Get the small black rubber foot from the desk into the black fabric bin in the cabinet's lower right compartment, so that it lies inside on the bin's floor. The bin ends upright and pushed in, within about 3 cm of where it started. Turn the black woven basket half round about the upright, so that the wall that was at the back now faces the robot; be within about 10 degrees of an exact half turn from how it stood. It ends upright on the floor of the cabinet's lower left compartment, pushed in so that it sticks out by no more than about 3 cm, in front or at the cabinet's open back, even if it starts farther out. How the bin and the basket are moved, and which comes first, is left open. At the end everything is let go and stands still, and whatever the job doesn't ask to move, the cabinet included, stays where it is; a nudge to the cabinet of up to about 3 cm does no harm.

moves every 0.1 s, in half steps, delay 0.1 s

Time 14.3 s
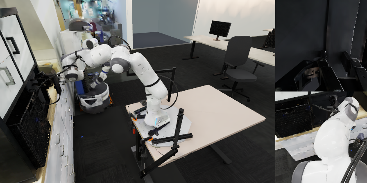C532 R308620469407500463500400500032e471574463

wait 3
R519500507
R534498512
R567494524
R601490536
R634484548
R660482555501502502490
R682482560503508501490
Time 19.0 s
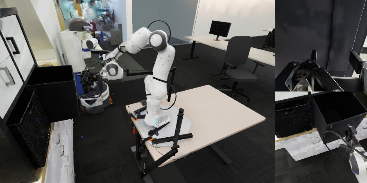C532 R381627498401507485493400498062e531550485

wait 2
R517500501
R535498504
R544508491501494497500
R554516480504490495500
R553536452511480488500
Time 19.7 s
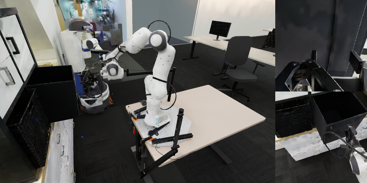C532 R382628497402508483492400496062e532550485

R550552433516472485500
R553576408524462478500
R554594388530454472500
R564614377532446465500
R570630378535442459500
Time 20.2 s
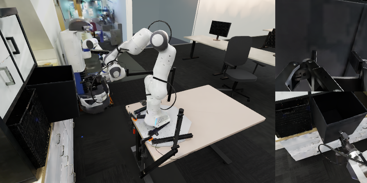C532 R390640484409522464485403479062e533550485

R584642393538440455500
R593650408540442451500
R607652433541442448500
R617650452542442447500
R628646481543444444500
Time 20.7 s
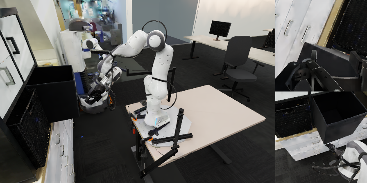C532 R405665466441556442474419448062e526550482

R633640501543444444500
R637628529543446444500
R641620551543446444500
R641604574540448447500
R642592590540450447500
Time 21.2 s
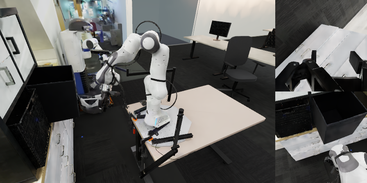C532 R429690469489586450477449417062e517550479

R634576607538452448500
R627564619537454450500
R614550632538454452500
R604540642537454453500
R589528640534458457500
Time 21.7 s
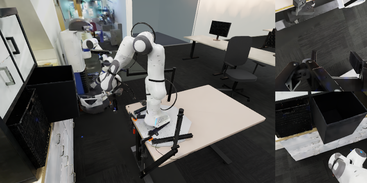C532 R454705491530593479497479402062e507552478

R575520634532462461500
R559512616527468468500
R549506599523474473500
R536502572518482479500
R527498554513488483500
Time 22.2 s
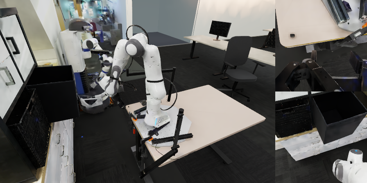C532 R467709514550586507519497402062e497556477

R516496530507494489500
R510494515503498493500
R506492506
R506490501
R504490500
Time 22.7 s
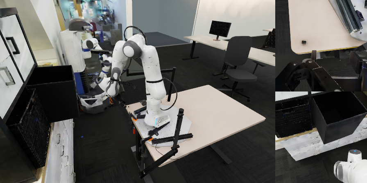C532 R469710520553583514524500403062e494557477

R506490498
R503492498
R503494498
R501494497
R500496496
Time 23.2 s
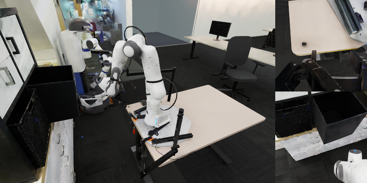C532 R470709520555583513523500403062e494557477

R500496496
R498498494
R500498496
R501500494
R502502496
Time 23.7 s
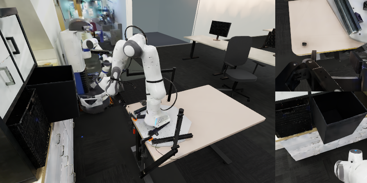C532 R470709520554583513523500403062e495557478

R502502496
R503502498
R503502498
R503502498
hold
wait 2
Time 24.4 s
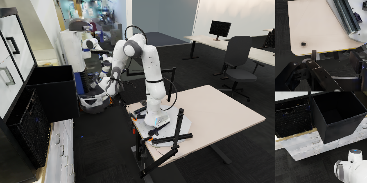C532 R470709519555583513523500403062e495557478

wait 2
R499510513499500503495
R499518524500502504495
R499536548498502508485
R497552570499502513489
R500564583497502514482
R501570587496502512490
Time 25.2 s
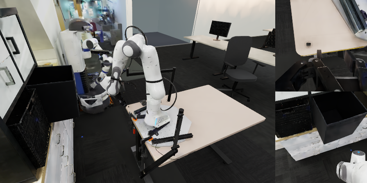C532 R470711524551585512520501402045e493558479

R498562575495500510487
R492552562495500508500
R486536542
R484526527
R482520516
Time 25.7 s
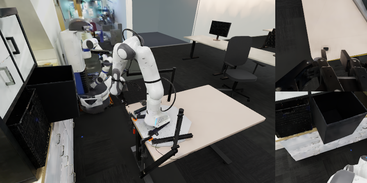C532 R472719535547588509518501402032e487562483

R481516512
R483516511
R484514512
R489514512
R494510509
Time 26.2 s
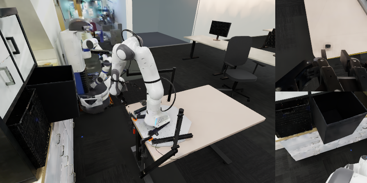C532 R471720535546588509519500402032e485563484

R497506507
hold
hold
R501496497
R500496496
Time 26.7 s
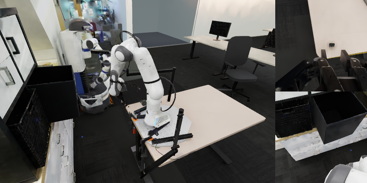C532 R470721537546588509520500402032e483564484

R500496496
R500496496
R500496496
R500496496
R500496496
R500496496
R501498497
R502498496
R502498496
R504500495
R505500497
R505500497
R503500498
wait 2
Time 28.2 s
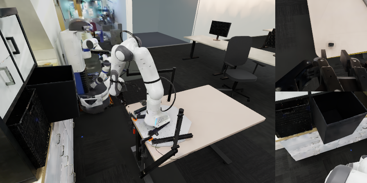C532 R470721536546588509520500402032e483564484

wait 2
R506502501
R511504502
R514506503
R517506504
R517508508
R516508511
R517508513
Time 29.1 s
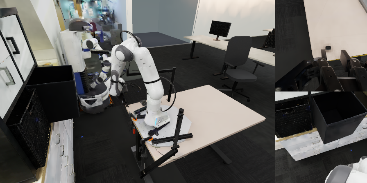C532 R472722535547588508519499402032e483564484

R519510514
R520510516
R521510518
R522512519
R519510519
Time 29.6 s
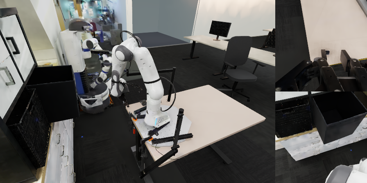C532 R475723535547588508518499402032e483564484

R517514520
R516516521
R514518522
R512520523
R509522522
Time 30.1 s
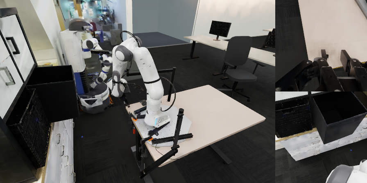C532 R477724535546588508518499402032e483564484

R507524522
R506524520
R505526518
R502526515
R501528516
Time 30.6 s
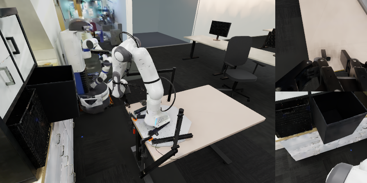C532 R478725535546588508518500402032e481565484

R500524514500496500468
R500520514500498500468
R498518515500498500471
R498516515500498500480
R498516515500498500489
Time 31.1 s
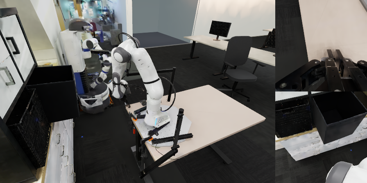C532 R478727535546588509519500402011e480566485

R498514515500498500490
R498514515500498500490
R500500500500500500490
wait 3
R492490498
R486480497
R466472491
R450466484
R422460474
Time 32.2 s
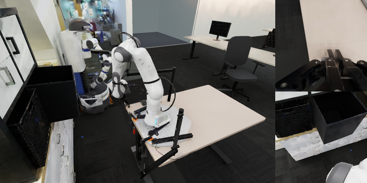C532 R476726535545589509519500402010e481566484

R399456464
R389444445501506502490
R388434431500510504490
R396414410499514510490
R405396394498518515490
